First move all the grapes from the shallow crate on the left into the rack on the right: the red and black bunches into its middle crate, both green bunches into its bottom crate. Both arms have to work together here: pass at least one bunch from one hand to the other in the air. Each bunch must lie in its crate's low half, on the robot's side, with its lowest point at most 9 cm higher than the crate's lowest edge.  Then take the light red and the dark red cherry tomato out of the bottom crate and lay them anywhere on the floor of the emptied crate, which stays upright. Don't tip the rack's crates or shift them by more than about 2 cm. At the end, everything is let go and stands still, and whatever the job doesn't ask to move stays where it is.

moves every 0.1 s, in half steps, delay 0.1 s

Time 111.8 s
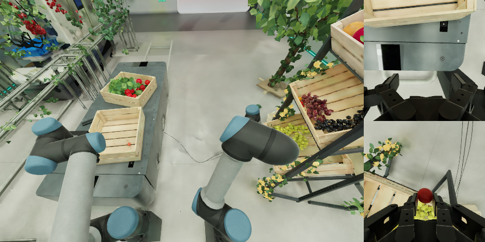C549 R622720413542591502472511595024 L372668327501600499600499500084

R320488649509482511490
R266484655510480516490
R287486640508480513490
R259486620508480515490
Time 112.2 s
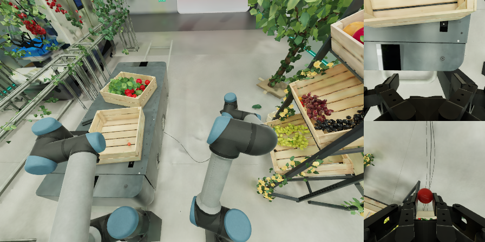C549 R583716441533594513460502591024 L372668327501600499600499500084

R207480607506478517490
R233482594506480515490
R213482561502480516490
R170478533501478518490
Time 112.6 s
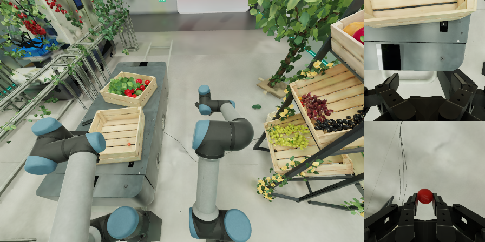C549 R543713454524595518450496587024 L372668327501600499600499500084

R203478527502480516490
R203482489500482516490
R175478455496480518490
R207480457496482516490
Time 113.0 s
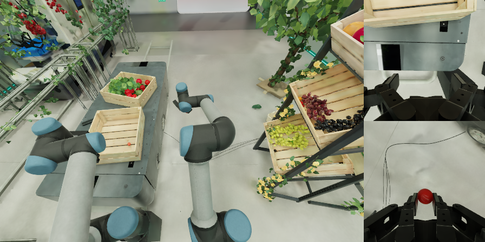C549 R481707455510597521440489579024 L372668327501600499600499500084

R224482425494482513490
R214480392494482513490
R243480402494484511490
R272484383492484511490
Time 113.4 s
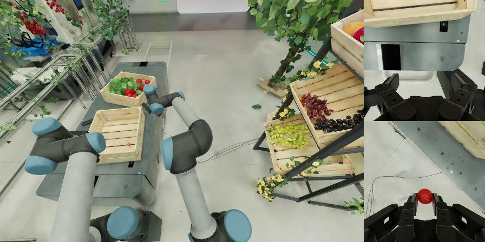C549 R429703438499598518432486572024 L372668327501600499600499500084

R277484362492484511490
R301486375493486509490
R333490376493488507490
R352490374491490505490
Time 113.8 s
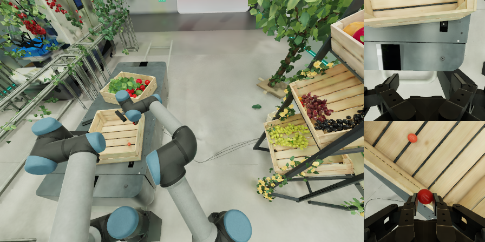C549 R394699415492599513427486567024 L372668327501600499600499500084

R320488340491486507490
R374494373493490505490
R424498421495494503490
R468502465
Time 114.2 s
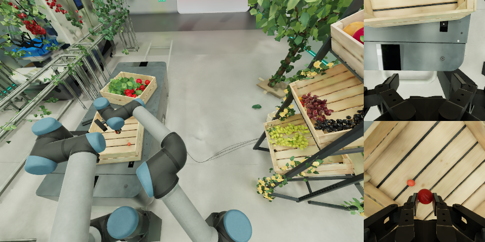C549 R374697395489599509423486563024 L372668327501600499600499500084

R489504492
R498506500
R498506502
R498506502
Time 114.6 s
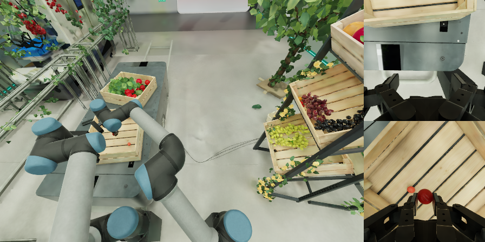C549 R373697394489599508424486563024 L372668327501600499600499500084

R498506502
hold
hold
hold
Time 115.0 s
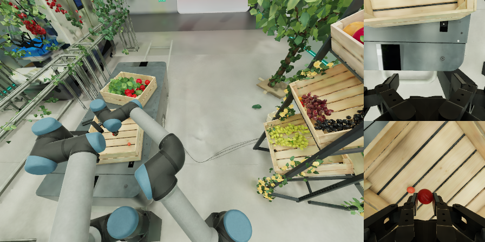C549 R372697394489599508424486563024 L372668327501600499600499500084

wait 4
R491550507
R475660519
R466762524
R478700515
R490640503
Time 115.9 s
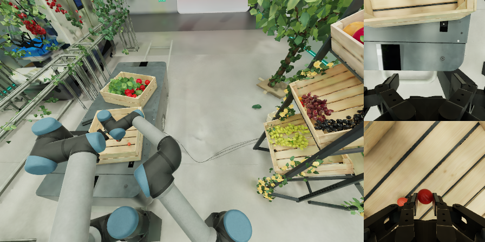C549 R368732398489599508424486563024 L372668327501600499600499500084

R498552498
R498540498
hold
hold
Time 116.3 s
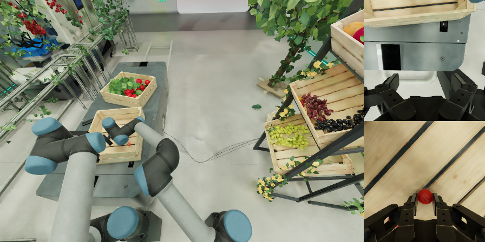C549 R367737397489599508424486563024 L372668327501600499600499500084

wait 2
R500500498500500500521
R500498498500500500521
R500498498500500500521
R500498498500500500514
